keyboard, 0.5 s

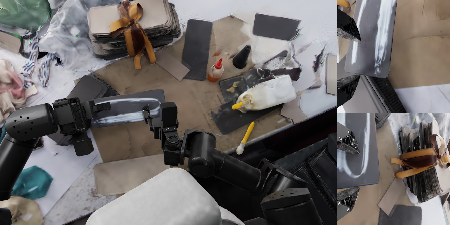R -43 907 241, -21 64 74, 98 15 15, 67. L -265 907 225, 8 95 31, -97 14 -19, 66. Camera 1023, 0 97 23, 100 0 0

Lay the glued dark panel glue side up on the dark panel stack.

R> a9 r5 w3 q2 x2 L> a8 r5 s3 q2 x1
